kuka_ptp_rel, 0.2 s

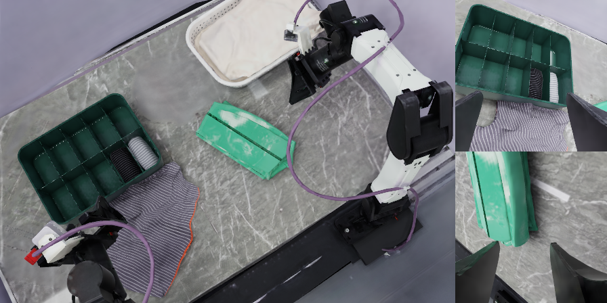R joints -14 104 83 -61 -40 -23, 346 -290 134, 25 60 -76, 28 -79 -54, 51. L joints -8 45 40 -8 -7 -26, 315 272 265, 97 0 -23, 9 -92 39, 86. Camera 56 98 1099, 25 -16 -95, -54 -84 0

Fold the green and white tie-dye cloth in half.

R: PTP_REL {A1 -0.07, A2 0.21, A3 0.26, A4 -0.15, A5 0.01, A6 -0.09}
R: GRIP(52.0)
